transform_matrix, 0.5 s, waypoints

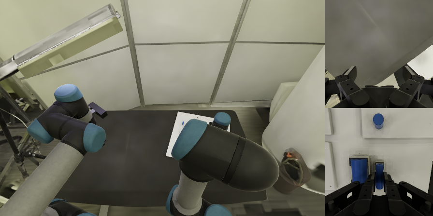R 399 -353 52, 1 0 -100, -31 -95 0, 13. L 331 247 320, 2 -2 -100, -66 -75 0, 85. Camera -113 -48 970, 69 -2 -72, -5 -100 -2
right matrix: 0.950 -0.312 0.006 0.399 -0.312 -0.950 -0.002 -0.353 0.006 0.000 -1.000 0.052; gripper: 0.013
left matrix: 0.749 -0.663 0.024 0.331 -0.662 -0.749 -0.020 0.247 0.031 -0.001 -1.000 0.320; gripper: 0.085

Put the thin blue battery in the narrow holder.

right matrix: 0.950 -0.313 0.003 0.398 -0.313 -0.950 0.000 -0.353 0.003 -0.001 -1.000 0.045; gripper: 0.000
